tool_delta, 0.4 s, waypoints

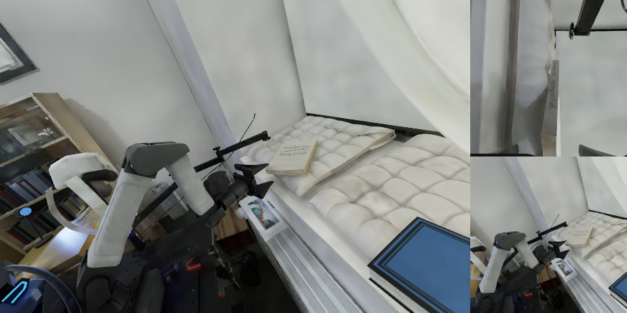R -18 366 521, 74 9 67, 6 -100 6, 74. Camera 446, -17 43 88, 93 37 0

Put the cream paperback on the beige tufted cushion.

R497501524496490501499
